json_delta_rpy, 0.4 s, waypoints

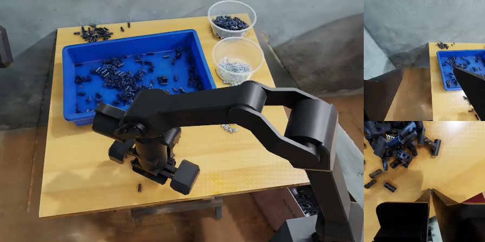R 200 21 12, -1 -1 -100, -58 -81 1, 2. L 351 309 296, 79 -1 -62, -1 -100 0, 85. Camera -118 15 696, 56 -9 -83, -15 -99 1

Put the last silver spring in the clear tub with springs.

{"right": {"position": {"x": 5.0, "y": -7.2, "z": 43.8}, "rotation": {"roll": -0.4, "pitch": 0.4, "yaw": 5.6}, "grip": 0.00}, "left": {"position": {"x": 0.0, "y": 0.1, "z": 0.2}, "rotation": {"roll": 0.1, "pitch": 0.0, "yaw": 0.0}}}
